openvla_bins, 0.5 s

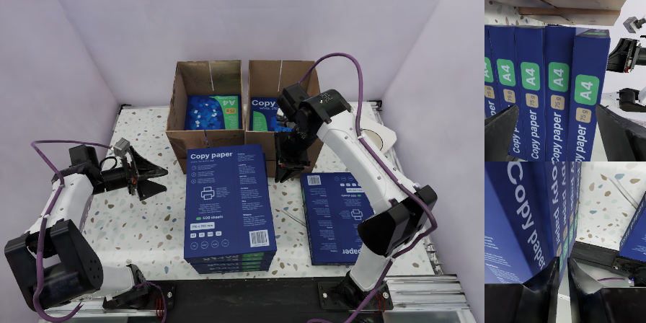R 99 41 706, -29 49 83, 96 12 26, 12. L -227 50 747, 85 -22 48, 29 -57 -77, 87. Camera 851, -2 -54 -84

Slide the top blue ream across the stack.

128 128 128 129 128 128 34 128 129 129 125 131 127 255
